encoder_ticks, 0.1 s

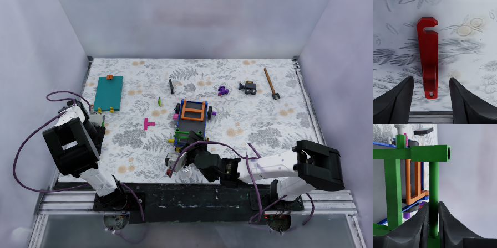R joints 79 83 36 30 43 -66, 206 26 167, 80 55 -23, 29 -3 96, 9. L joints 27 95 57 -52 0 31, 205 434 26, 0 1 -100, -6 -100 -1, 35. Camera -194 36 937, 50 1 -86, 0 -100 -1
2952,2993,2455,2387,2538,1293,9,2360,3128,2692,1456,2044,2403,35

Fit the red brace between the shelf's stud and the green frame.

2952,2993,2455,2386,2538,1293,0,2358,3139,2688,1469,2039,2397,36
